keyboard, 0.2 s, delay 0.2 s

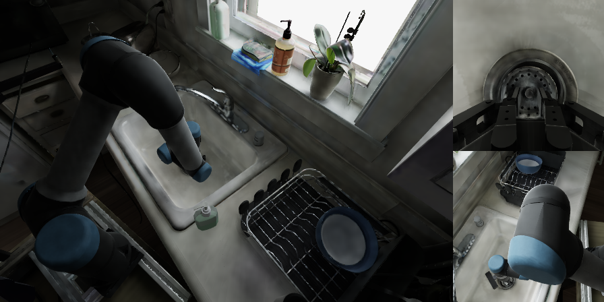R -174 937 600, -11 99 2, 99 11 13, 24. Camera 744, 0 80 60, 100 0 0

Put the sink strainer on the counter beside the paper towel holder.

> x24
